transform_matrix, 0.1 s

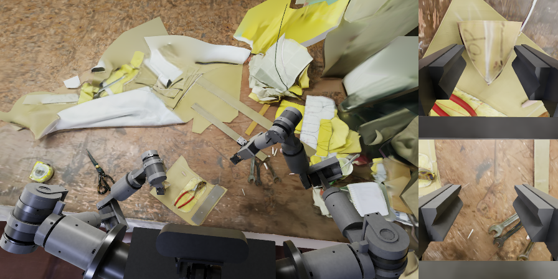R 398 -106 204, 19 24 -95, 79 -61 0, 51. L 278 211 48, 0 0 -100, 100 8 0, 47. Camera -42 -5 1257, 42 2 -91, 10 -100 2
right matrix: 0.579 0.794 0.187 0.398 0.756 -0.608 0.240 -0.106 0.304 0.002 -0.953 0.204; gripper: 0.051
left matrix: -0.081 0.997 -0.001 0.278 0.997 0.081 -0.001 0.211 -0.001 -0.001 -1.000 0.048; gripper: 0.047

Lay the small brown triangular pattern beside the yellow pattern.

right matrix: 0.578 0.796 0.182 0.398 0.760 -0.606 0.236 -0.103 0.298 0.002 -0.954 0.203; gripper: 0.052
left matrix: -0.080 0.997 -0.001 0.278 0.997 0.080 0.000 0.210 0.000 -0.001 -1.000 0.037; gripper: 0.041
